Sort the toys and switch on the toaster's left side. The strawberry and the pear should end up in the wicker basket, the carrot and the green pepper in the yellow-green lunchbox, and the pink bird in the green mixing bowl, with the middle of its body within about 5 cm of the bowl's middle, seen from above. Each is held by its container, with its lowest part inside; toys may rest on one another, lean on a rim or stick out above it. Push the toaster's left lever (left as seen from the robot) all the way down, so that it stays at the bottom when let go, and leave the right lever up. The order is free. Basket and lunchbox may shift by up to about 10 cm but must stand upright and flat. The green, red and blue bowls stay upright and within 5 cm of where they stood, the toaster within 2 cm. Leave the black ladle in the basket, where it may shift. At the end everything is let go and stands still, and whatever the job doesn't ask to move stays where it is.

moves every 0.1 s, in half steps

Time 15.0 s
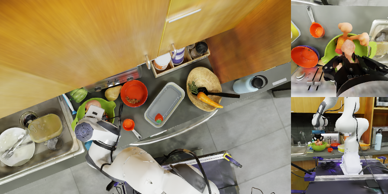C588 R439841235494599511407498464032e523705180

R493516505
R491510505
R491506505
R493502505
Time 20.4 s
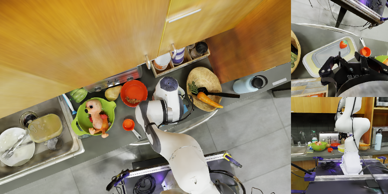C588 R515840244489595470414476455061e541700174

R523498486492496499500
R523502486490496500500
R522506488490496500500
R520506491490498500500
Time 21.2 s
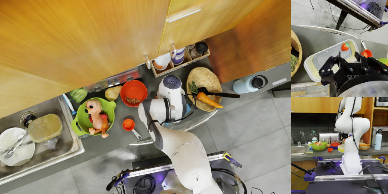C588 R518841242490593466415474454061e541701176

R505496495
R505496497
R502498498
hold
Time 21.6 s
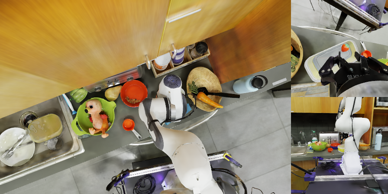C588 R519841242490593464415474454061e541701176

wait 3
R497520491499504496500
R497540485499508492500
R494556479499508492500
R492566476501508492500
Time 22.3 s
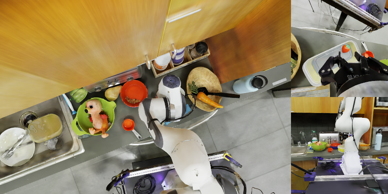C588 R519845240491592463414474456061e541702179

R492554478501506494500
R494548479503504494500
R493540481505504495500
R495536483505504497500
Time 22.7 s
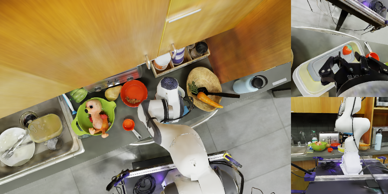C588 R518852238492592462414475456061e541703184

R495528481505504497500
R495526483505504497500
R495522483505504497500
R495522485505504497500
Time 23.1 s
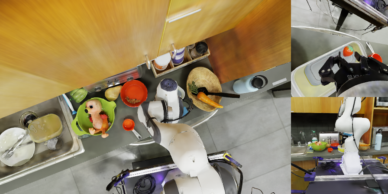C588 R518855237492592462414475456061e540704186

R493524483505504497500
R493524483505504497500
R495520485505504497500
R494514487505504497500
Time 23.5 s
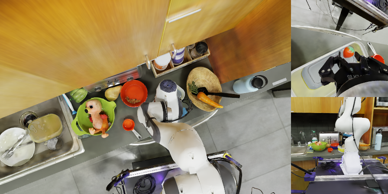C588 R518857236492592462414475456061e540705187

R496510489505504497500
R496506489505504497500
R496504489505504497500
R496502489505504497500
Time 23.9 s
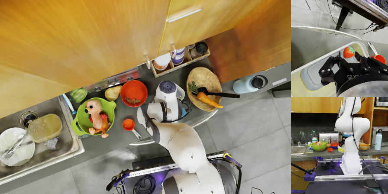C588 R517859236493592462413476457061e540705188

R497500491
R501496496
R502492498
R504490501502500500460
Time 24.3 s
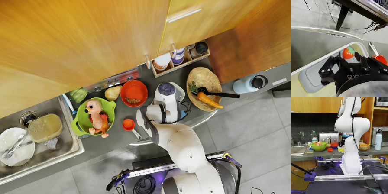C588 R517860235493593463412477458061e540705188

R504490501502500500460
R504492501502500500460
R502494498500500500460
R502496498500500500460
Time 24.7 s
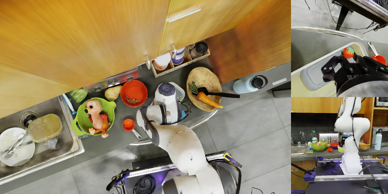C588 R517858235493593464412477457040e540704186

R502500498500500500460
R500500498498500500460
hold
hold
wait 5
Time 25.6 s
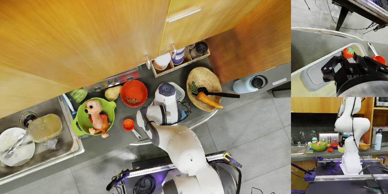C588 R517858234493593464412477457040e540704186

hold
hold
R499502504
R499502504
R499502504
R499502504
R499502504
R499502504
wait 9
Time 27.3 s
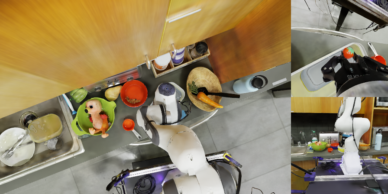C588 R517858235493593464412477458040e540704186

hold
hold
hold
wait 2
R501468506
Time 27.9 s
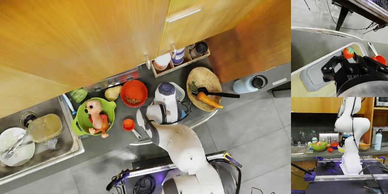C588 R517858235493593463412477458040e540704186

R502436511
R509414520510508492490
R518398524521518483490
R534392528531526475490
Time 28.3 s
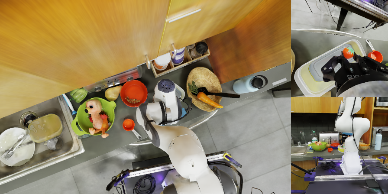C588 R518850240496594467409483461040e540703181

R546392528535528472490
R567394532536530470490
R583398537535532472490
R589410538533530473490
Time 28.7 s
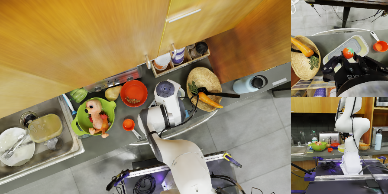C588 R527836249507598483403503474040e541699168

R587424536529526477490
R576438530524522480490
R570450531524522480490
R569454537526524478490
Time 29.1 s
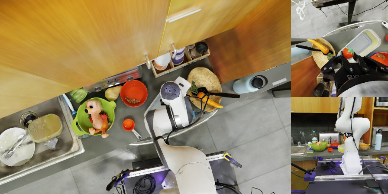C588 R539828256518598493402517488040e542698162

R557460536525520482490
R557466543525522486490
R560472549524522488490
R558476549524522488490
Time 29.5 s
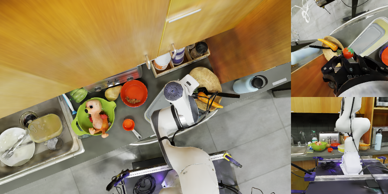C588 R550824263527596501404527502040e542698162

R562486554521522494490
R561500557520522500490
R564510564518524503490
R551516554513518504490
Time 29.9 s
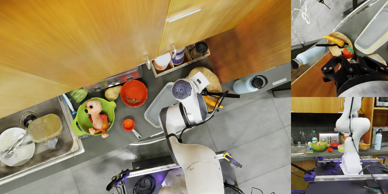C588 R560823269530595506405528516040e544698164

R551526558513518506490
R550534560513518506490
R558538565513518504490
R545534555511514504490
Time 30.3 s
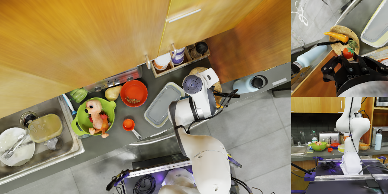C588 R569826276529595509407526527040e547700172

R543544554513518504490
R539554554515520505490
R543564556517524505490
R531552544513518504490
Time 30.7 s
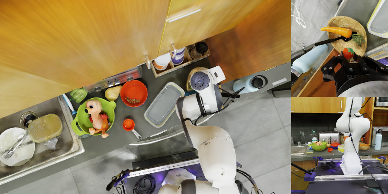C588 R577834282529595511410523538040e550702181

R518560536513518506490
R505562527513518504490
R498564522515518505490
R495560517513514504490
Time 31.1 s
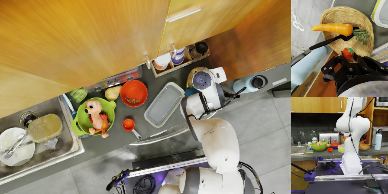C588 R580843285529595514414519548040e553706188

R493544515511510504490
R490534512508506503490
R487526514506502503490
R485522514
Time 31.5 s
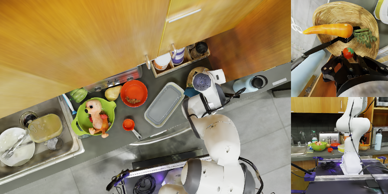C588 R581849285529595514416517552040e555708193

R485520514
R486520512
R486520510
R486520510
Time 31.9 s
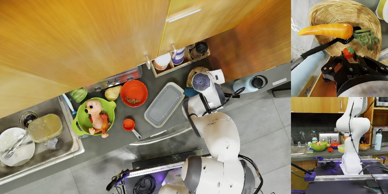C588 R581852285529595514416517552040e555709195

R486516510
R486510512
R488504512
R488500512
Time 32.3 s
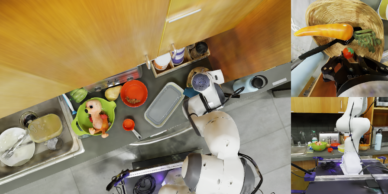C588 R581854285528595514416517552040e555710196

R486498510
R486498510506498501516
R487498506504498501516
R491500503502498500516
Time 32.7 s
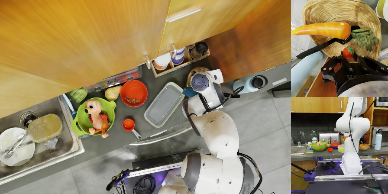C588 R580853287528595516416516552049e555710197

R496500499500500502513
hold
hold
hold
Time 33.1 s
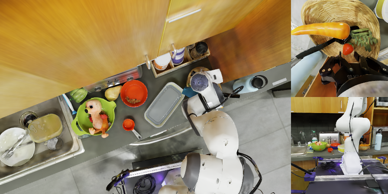C588 R579853287528595517416516551056e555710197

hold
hold
hold
hold
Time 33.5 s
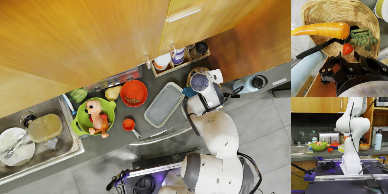C588 R579853287528595516416516552056e555710197

hold
hold
hold
R496500497
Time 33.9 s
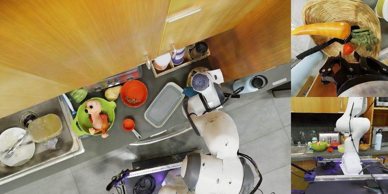C588 R580853287528595516416516552056e555710197

R496500497
R496500497
hold
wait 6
R496470497
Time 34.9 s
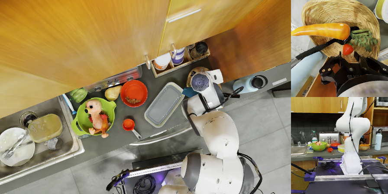C588 R579854286527595516416515552056e555710196

R493440495
R489416492498488498500
R490396486495476493500
R492394478492464490500
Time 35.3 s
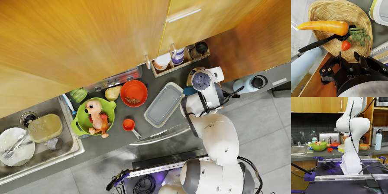C588 R577846288526595517412515545056e554707191

R490398474490458490500
R491408470488454490500
R493416468488454490500
R494426464488452490500
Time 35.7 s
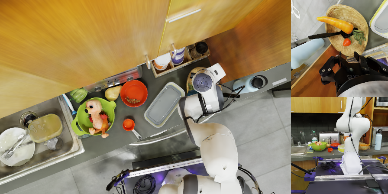C588 R576834286525595519405521522056e551703182

R496432463488452490500
R497440457488452490500
R500444455488452490500
R500452451488452490500
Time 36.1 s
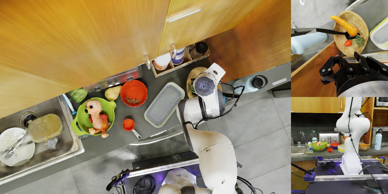C588 R575827283524595519403525495056e549700174

R501458447488452490500
R504466442488452490500
R507472436488452490500
R509478426488452490500
